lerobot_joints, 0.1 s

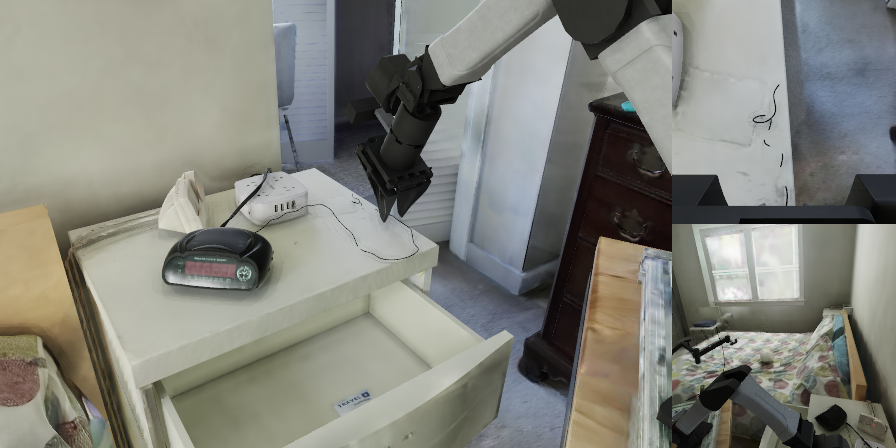R joints -1 135 94 -21 2 3, 510 -11 206, 48 -4 -88, -7 -100 1, 32. Camera -84 498 617, 73 -49 -49, -56 -83 0
{"j1.pos": -0.7, "j2.pos": 134.9, "j3.pos": 94.3, "j4.pos": -20.8, "j5.pos": 2.0, "j6.pos": 2.6, "grip.pos": 43}

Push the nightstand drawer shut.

{"j1.pos": -0.9, "j2.pos": 135.1, "j3.pos": 94.8, "j4.pos": -20.7, "j5.pos": 1.2, "j6.pos": 2.3, "grip.pos": 40}
